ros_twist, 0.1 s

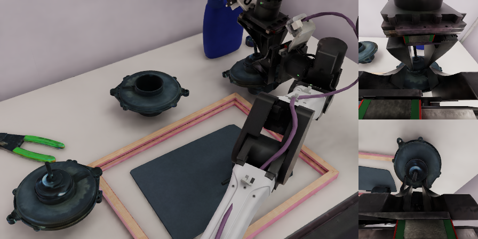R 422 -227 134, 11 2 -99, 18 -98 0, 31. L 421 -222 116, 100 4 -2, 4 -100 1, 59. Camera -191 418 705, 62 -39 -68, -53 -85 0

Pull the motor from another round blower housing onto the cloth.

right_twist: {linear: {x: 0.000, y: 0.000, z: 0.000}, angular: {x: 0.00, y: 0.00, z: 0.00}}
right_gripper: {position: 0.031}
left_twist: {linear: {x: 0.006, y: 0.000, z: 0.013}, angular: {x: -0.04, y: -0.03, z: 0.01}}
left_gripper: {position: 0.058}
